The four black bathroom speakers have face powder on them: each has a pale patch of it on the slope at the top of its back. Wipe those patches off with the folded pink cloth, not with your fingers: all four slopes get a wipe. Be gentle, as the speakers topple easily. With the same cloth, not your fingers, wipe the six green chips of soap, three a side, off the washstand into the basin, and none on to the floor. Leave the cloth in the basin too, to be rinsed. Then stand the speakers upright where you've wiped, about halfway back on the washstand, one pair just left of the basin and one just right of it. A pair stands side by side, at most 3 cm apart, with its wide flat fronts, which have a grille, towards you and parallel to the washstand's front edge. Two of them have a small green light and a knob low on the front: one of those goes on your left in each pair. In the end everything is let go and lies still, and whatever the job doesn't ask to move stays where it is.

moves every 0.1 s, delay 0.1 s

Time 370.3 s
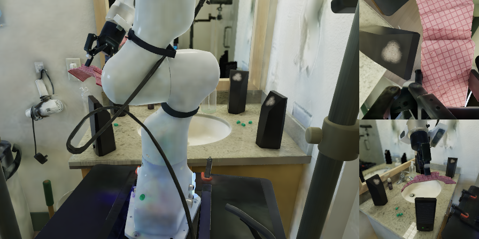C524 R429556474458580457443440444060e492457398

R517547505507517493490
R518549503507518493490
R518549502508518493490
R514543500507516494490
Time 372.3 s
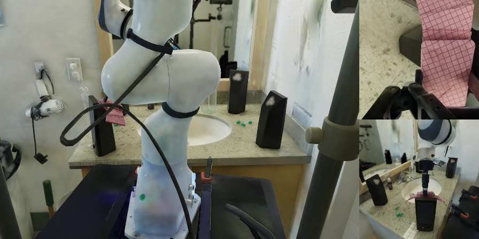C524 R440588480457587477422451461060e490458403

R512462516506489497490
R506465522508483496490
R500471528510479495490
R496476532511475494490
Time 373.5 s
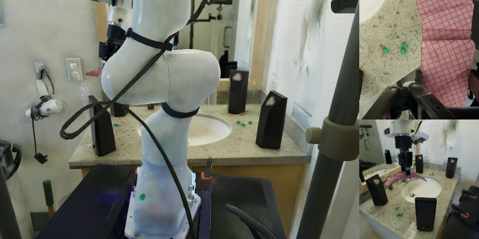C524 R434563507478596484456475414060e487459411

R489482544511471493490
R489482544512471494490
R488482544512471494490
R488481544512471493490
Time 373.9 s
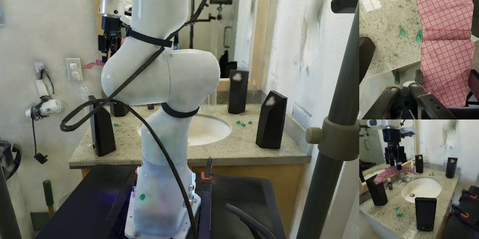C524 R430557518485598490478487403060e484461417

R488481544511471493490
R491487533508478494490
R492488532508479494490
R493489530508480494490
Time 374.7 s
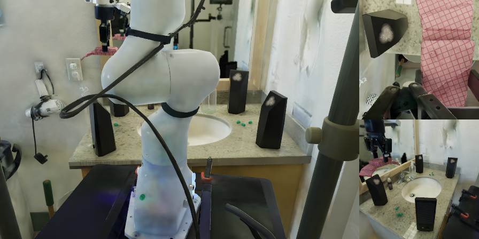C524 R425549534493600501513502401060e480465425

R497493517505488496490
R497494516505488495490
R496494515505489495490
R496495514505489496490
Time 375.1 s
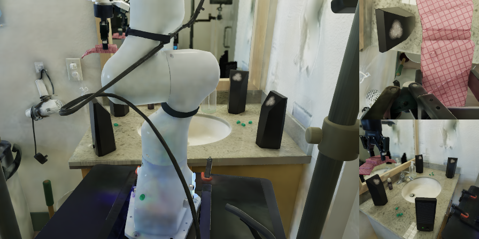C524 R424547538494600504521505402060e479466427

R496495514505490496490
R497495513504490496490
R498496511504492496490
R498497509503494496490
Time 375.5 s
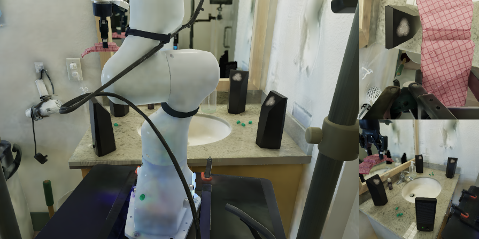C524 R423546540495600506526507404060e479467428

R499498506503495497490
R499499505502495497490
R500499505502495497490
R500499505502495497490
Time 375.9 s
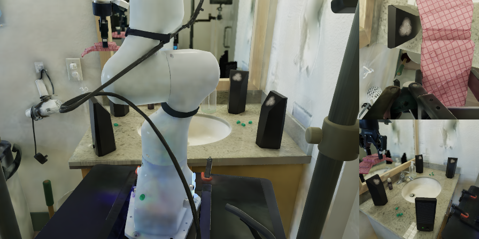C524 R423545541495600506527508404060e478467429

R500499504502496497490
R500499503502497498490
hold
hold
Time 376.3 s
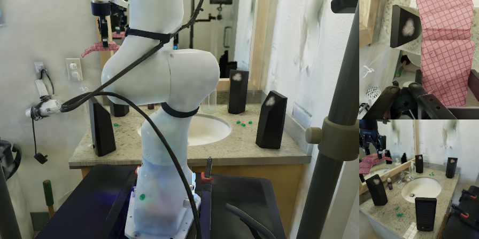C524 R422545542497600508531508405060e478467429

R502500501
hold
hold
hold
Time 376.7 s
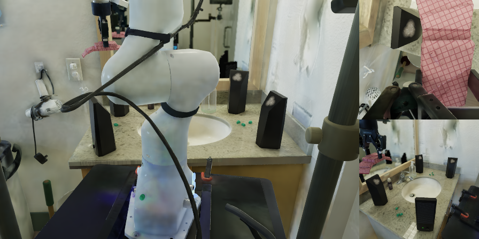C524 R423545542497600508532509406060e478467429

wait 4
R502513505504502501490
R504526510508504503490
R506539512512505503490
R508546511513506503490
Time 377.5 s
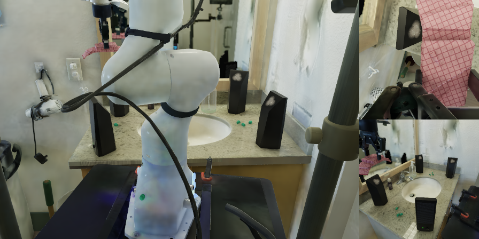C524 R423548545496599513531514406060e478467429

R509547508514507503490
R510545507514508504490
R510544507515508504490
R510543507515508504490
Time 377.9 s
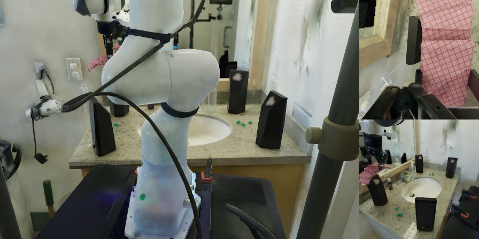C524 R425562550494596527527528408060e478468430

R509543507514508505490
R507543508513507505490
R504538509510506504490
R502533510508505504490
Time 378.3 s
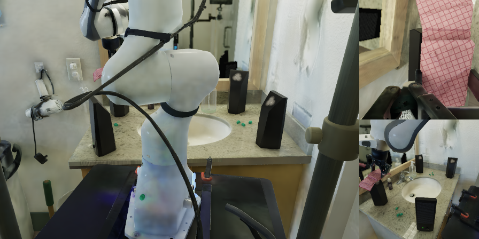C524 R427575554493591541521542412060e477469432

R499526510505505503490
R498521511503504503490
R499517504501503502490
R499515500501503502490
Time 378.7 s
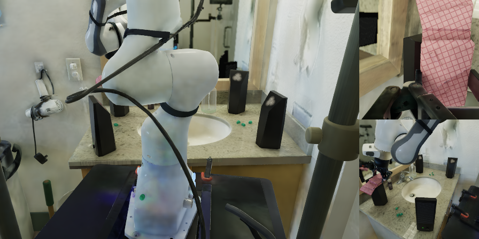C524 R428583556492589545519546413060e475472436

R500515496501503502490
R501518493501503502490
R502521489500503502490
R503522486500503502490
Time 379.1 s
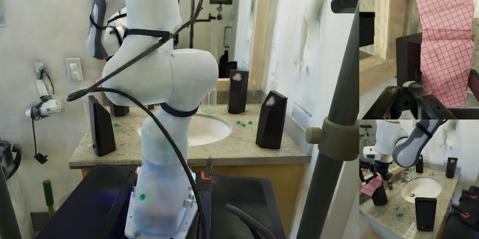C524 R427586556492588546519547414060e474473437

R504520484500503502490
R504518482500503502490
R506507475500503502490
R507497469499503502490
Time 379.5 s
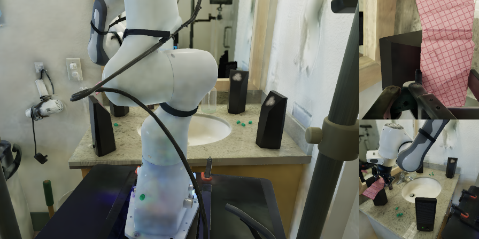C524 R428590553492588546519547414060e474473436

R509487463499501502490
R511479460499499501490
R514481461498494499490
R515486463496488498490
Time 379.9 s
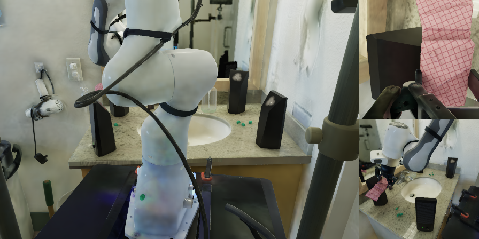C524 R429588546492589546520546414060e475470433

R517494467494482496490
R519501471492479494490
R519505474492477493490
R518506475491477493490
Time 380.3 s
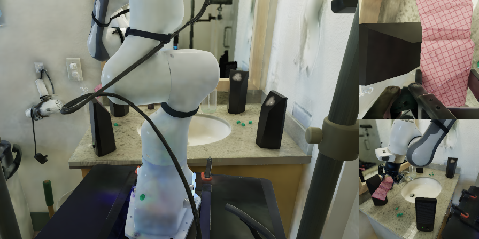C524 R432587540488591541538542417060e480467429

R516506476491476493490
R516505476491476493490
R515505476492476493490
R514504477492476493490
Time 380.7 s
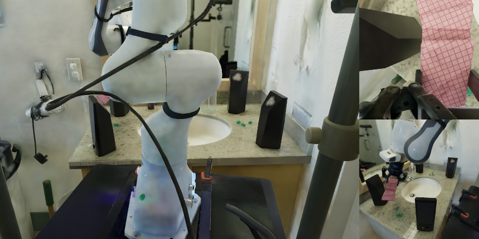C524 R437590536487594531561532427060e484466429

R514504477491475493490
R514504478491475493490
R513503480491476494490
R512503482491476494490
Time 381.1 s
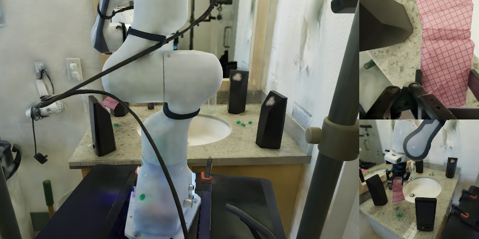C524 R442593531489597521580521444060e485466429

R511503482491476494490
R511503483491476494490
R510504484492477494490
R510504486492479495490
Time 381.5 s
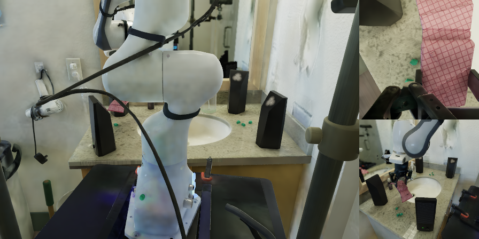C524 R446595527493599511593511465060e486466429

R509504488493482495490
R506503492495488497490
R505503493495490497490
R506504493495489497490
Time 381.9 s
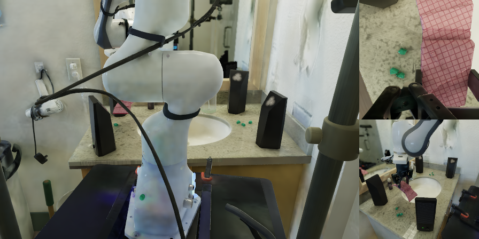C524 R448595524496600506598505481060e487466429

R507505493495488496490
R507505493495488496490
R505504495495492497490
R502503496496495499490
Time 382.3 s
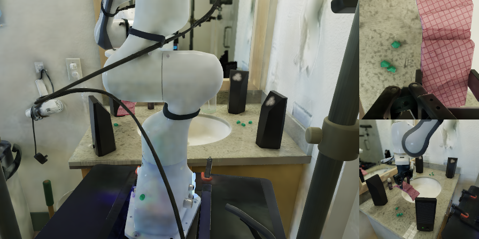C524 R450597523499600503600501492060e487466429

R501501498497498500490
R501501498
R501501498
R500501497
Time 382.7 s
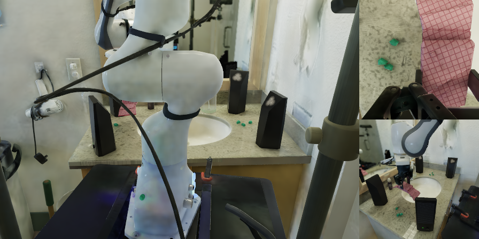C524 R450597523500600502600500495060e487466430

R500500498
hold
hold
hold
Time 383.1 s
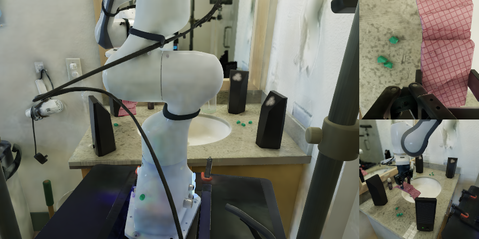C524 R450597522500600500600500495060e488466430

hold
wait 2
R486505499500499499490
R473509499500498499490
R460514498500497498490
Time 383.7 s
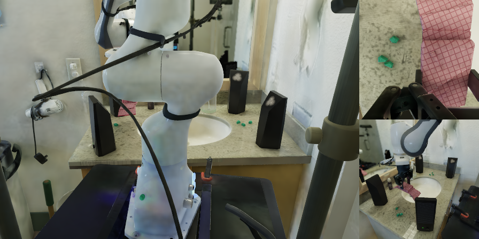C524 R449597522500600500600500496060e487467431

R454517499500498498490
R452518500500499497490
R453518501501499497490
R454517502
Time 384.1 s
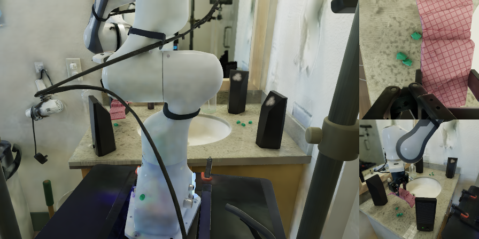C524 R436601521501600499600499501060e484470435

R454517502501500498490
R454517502500500498490
R454517502500500497490
R457518502501500497490
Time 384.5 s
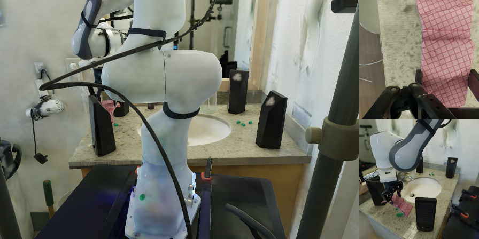C524 R423606520502600499600498505060e479474441

R459519502501500498490
R467522503e484521519
R474523503501501498490
R483525504
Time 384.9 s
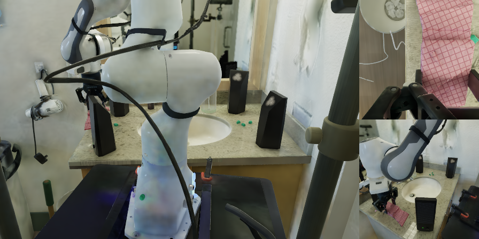C524 R411611519504600499600496507060e474480445

R489526503
R492527503
R494527503
R494528504502502500490
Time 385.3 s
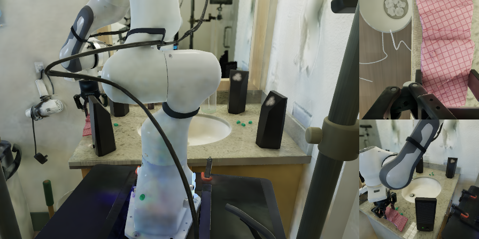C524 R409618519505600498600495507060e472485450

R493528505503502500490
R497526506504502500490
R502523506504502500490
R513515506504503500490
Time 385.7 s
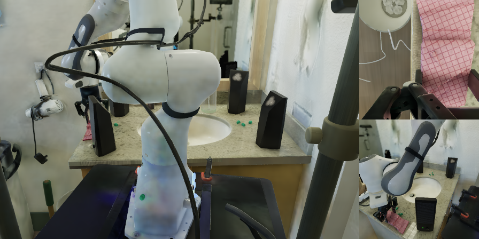C524 R409626519506600497600494507060e471489453

R523508506504504501490
R531503506504504501490
R538502503503504501490
R543500499503503500490
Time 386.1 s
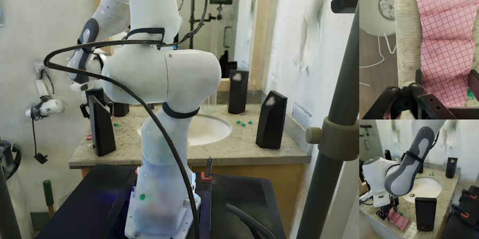C524 R415629522505600498600495504060e472490454

R546499496503502500490
R546498494503501500490
R547497493
R547497493503501500490
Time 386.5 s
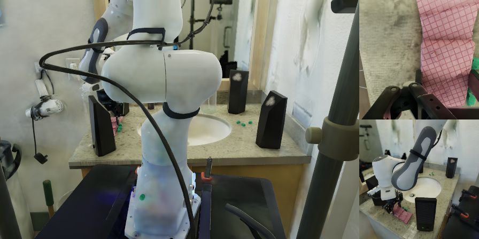C524 R426629524505600498600495501060e477488454

R547498493
R546498492502501500490
R545498492502501500490
R545497492502502500490
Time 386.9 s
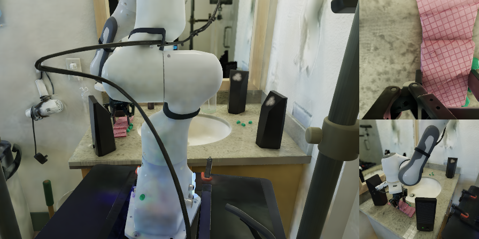C524 R438629524505600498600495499060e482485453

R545497492502502500490
R545492492502503500490
R545488492502503500490
R544479492503505500490
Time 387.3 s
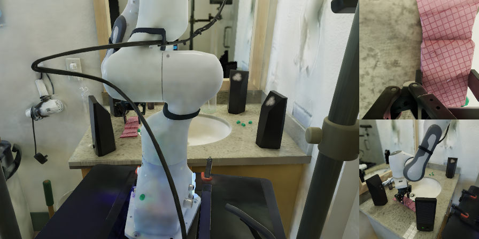C524 R451629525506600498600494497060e487483452

R542472491503506501490
R535457488503509502490e517466463
R527444485503512503490e514461454
R518429480502515503490
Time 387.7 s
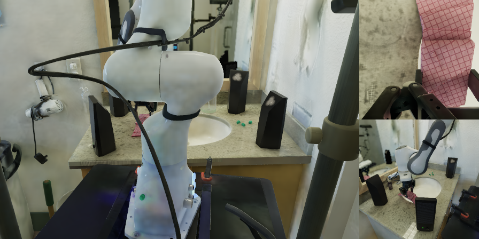C524 R463623526505600499599495490060e492478447

R513419474501517503490
R509414471501518503490
R508412469502518503490
R507437472502513502490
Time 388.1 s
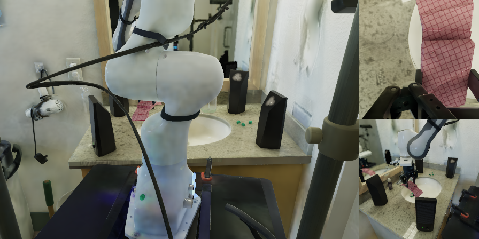C524 R466601524501600499596499473060e494468434

R506463476501508501490
R504487480501504500490
R502500484
R501503488
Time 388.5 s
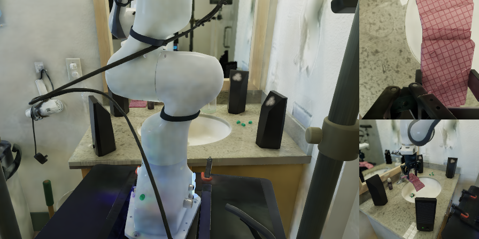C524 R467588521501600500594499466060e492462421

R501501491
R501498494
R500497497
R500497499
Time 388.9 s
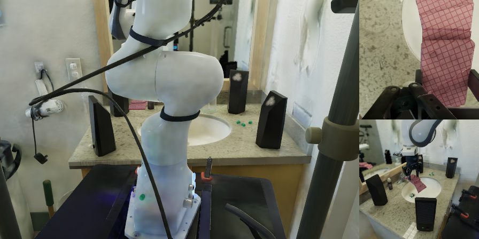C524 R468589518500600499594499465060e492462421

R500498500
hold
hold
R499501502
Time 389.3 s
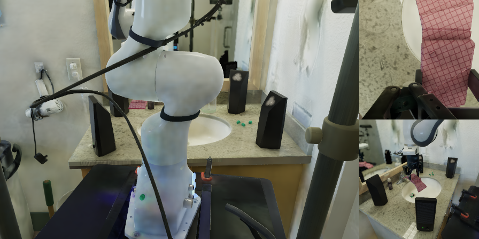C524 R468588518500600501593500464060e491461419

R499501502
R499501502
R499501501
R499501501
R499501501
R499501501
R499501501
R499501501
R499501501
R499501501
R499501501
R499501502
hold
R499500502
R499499502
R499499502
R503497506500502501490e501501503
